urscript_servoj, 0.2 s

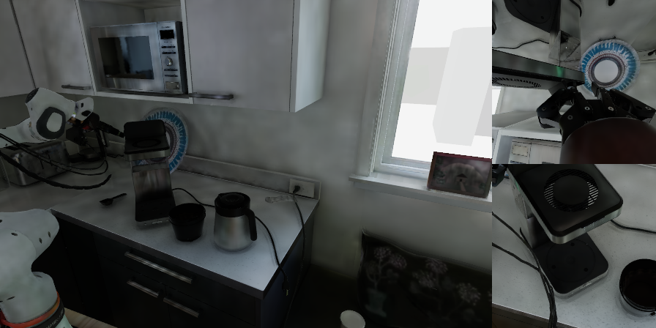R joints -68 -68 76 -117 51 142 18, 620 251 358, 77 -26 -59, 33 94 2, 41. Camera -311 -723 696, 86 35 -37, 37 -93 -2
servoj([-1.1836, -1.1858, 1.3214, -2.0501, 0.8856, 2.4783, 0.3088])
rq_move(135)

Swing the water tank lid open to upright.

servoj([-1.1863, -1.1800, 1.2898, -2.0499, 0.8687, 2.4742, 0.2768])
rq_move(137)
